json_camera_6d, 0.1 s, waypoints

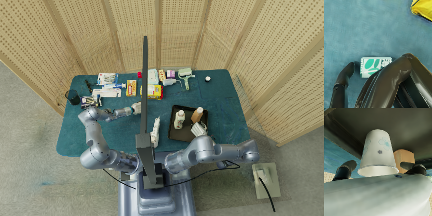R 274 144 1287, 38 -12 92, -81 -52 27, 86, tips 1 76 143, -6 150 146, -16 79 90, -33 76 77, -52 81 73. L -183 18 1420, -10 24 96, 93 -33 18, 81, tips 4 66 151, 12 134 161, 23 70 97, 37 78 83, 50 83 70. Camera 1271, 1 -48 -88
{"right": {"position": [0.274, 0.144, 1.287], "rotation": [-0.444, 0.848, 0.290, -0.812, -0.518, 0.269], "gripper": 0.086, "thumb": [0.001, 0.076, 0.143], "index": [-0.006, 0.150, 0.146], "middle": [-0.016, 0.079, 0.090], "ring": [-0.033, 0.076, 0.077], "little": [-0.052, 0.081, 0.073]}, "left": {"position": [-0.183, 0.018, 1.420], "rotation": [-0.359, -0.913, 0.193, 0.928, -0.326, 0.182], "gripper": 0.081, "thumb": [0.004, 0.066, 0.151], "index": [0.012, 0.134, 0.161], "middle": [0.023, 0.070, 0.097], "ring": [0.037, 0.078, 0.083], "little": [0.050, 0.083, 0.070]}}

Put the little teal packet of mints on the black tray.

{"right": {"position": [0.274, 0.145, 1.286], "rotation": [-0.443, 0.847, 0.294, -0.812, -0.519, 0.269], "gripper": 0.091, "thumb": [0.001, 0.077, 0.142], "index": [-0.006, 0.150, 0.146], "middle": [-0.016, 0.079, 0.090], "ring": [-0.033, 0.076, 0.077], "little": [-0.052, 0.081, 0.073]}, "left": {"position": [-0.183, 0.015, 1.416], "rotation": [-0.370, -0.908, 0.197, 0.924, -0.336, 0.184], "gripper": 0.078, "thumb": [0.004, 0.066, 0.151], "index": [0.012, 0.133, 0.161], "middle": [0.023, 0.070, 0.097], "ring": [0.037, 0.078, 0.083], "little": [0.050, 0.083, 0.070]}}
